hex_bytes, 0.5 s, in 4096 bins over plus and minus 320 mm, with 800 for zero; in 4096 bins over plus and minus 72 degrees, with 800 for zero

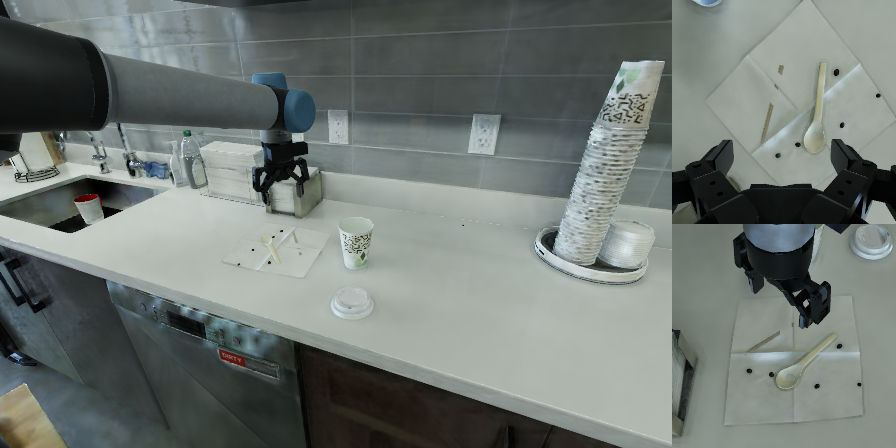R -149 347 804, 0 100 0, -86 0 -51, 85. Camera 488, -2 47 88, 100 3 0

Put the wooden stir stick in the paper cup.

727786965802804950003
